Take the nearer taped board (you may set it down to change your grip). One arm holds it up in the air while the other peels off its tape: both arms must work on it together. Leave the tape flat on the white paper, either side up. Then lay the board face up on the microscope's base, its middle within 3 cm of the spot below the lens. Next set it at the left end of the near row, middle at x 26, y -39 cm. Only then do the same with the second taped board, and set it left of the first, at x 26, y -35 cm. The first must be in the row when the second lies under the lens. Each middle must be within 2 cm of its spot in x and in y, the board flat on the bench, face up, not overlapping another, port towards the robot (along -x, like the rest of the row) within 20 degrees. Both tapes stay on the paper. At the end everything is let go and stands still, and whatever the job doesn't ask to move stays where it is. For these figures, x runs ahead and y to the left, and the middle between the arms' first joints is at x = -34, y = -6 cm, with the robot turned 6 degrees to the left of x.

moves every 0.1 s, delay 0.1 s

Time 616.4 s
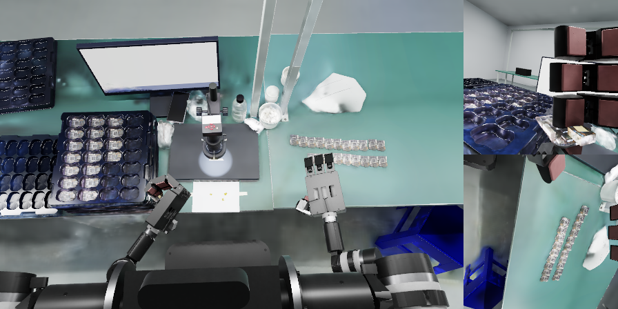C570 R578805325438565544567513573102e629784201 L438805330511578561493562422000e381790195

R491501501497493500495 L511503500499504506500
R490501502497492499495 L513502501501505508500
R490501502496491499500 L513503501500506508500
R492500502497492500500 L511502501500505507500
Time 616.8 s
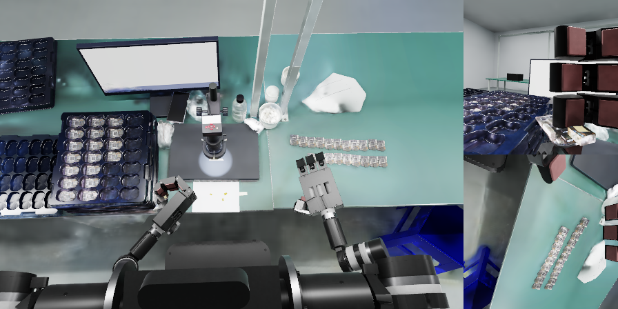C570 R574805325434567533557517580098e637785210 L443807330507580560480560422000e388789194

R492500502497493500500e511499515 L511502500500504506500e499503507
R490502501496492499500e510500517 L513503500500505507500e496505510
R489501501496492500500 L514502501501506509500
R492500502497492500500 L512502501500505507500
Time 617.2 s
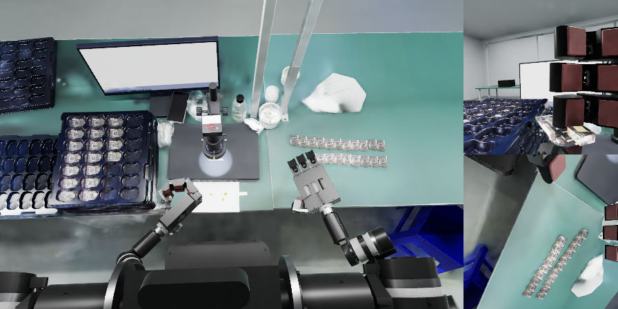C570 R569806325431569521547522585097e644784219 L448808330502581559467556424000e389790196

R491501502497492500494 L511502501500505507500
R491502502497492499494e508499519 L513502501501506508500e499504510
R490501502497492500500e506499518 L513502501501506508500e498505512
R491501501496493500500 L512502501501505507500
